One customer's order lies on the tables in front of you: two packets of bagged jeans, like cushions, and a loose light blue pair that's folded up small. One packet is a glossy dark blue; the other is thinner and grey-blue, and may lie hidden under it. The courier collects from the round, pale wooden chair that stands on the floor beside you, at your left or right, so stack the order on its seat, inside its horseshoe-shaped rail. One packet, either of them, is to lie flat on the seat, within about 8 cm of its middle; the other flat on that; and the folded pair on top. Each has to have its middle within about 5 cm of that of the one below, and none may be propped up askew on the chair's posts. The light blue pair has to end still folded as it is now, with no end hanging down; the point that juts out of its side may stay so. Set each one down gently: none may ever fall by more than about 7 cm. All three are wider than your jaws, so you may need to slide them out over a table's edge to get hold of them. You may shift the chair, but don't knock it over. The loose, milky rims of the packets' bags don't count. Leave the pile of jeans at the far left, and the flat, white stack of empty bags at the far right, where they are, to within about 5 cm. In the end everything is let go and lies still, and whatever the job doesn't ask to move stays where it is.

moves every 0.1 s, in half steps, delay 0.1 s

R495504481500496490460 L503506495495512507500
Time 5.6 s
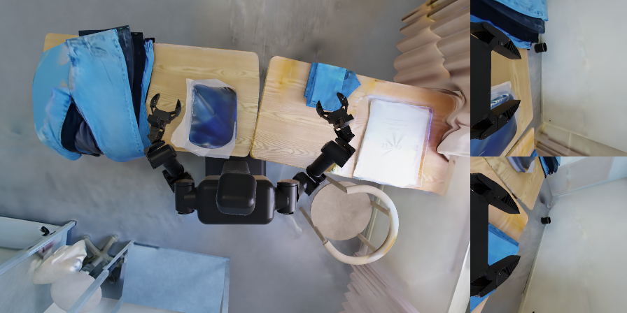C598 R612845284464529589593502537094e594864166 L421847284527529592596497472095e427872166

R490510461501492478460 L504512489488526516500
R490514451502490473460 L500516488485530521500
R490514451502490473460 L498518488485528521500
R490514451500490476460 L502518489487528518500
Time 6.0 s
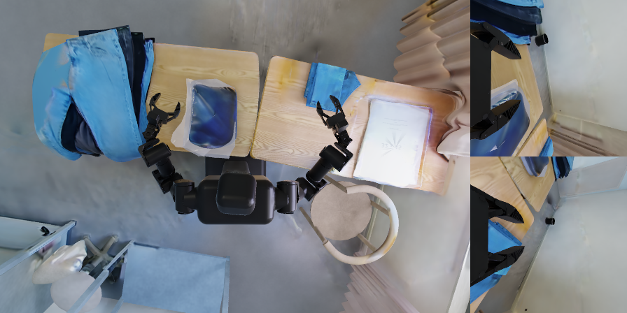C598 R609847276463533587589487543053e594864158 L422849282539539583589504455095e414867166

R488512451500490476460 L504518489487530518500
R490514451500490474466 L502518488485530519500
R490514451500490474480 L500516488485528519500
R490514451500490476494 L500514490487528520500
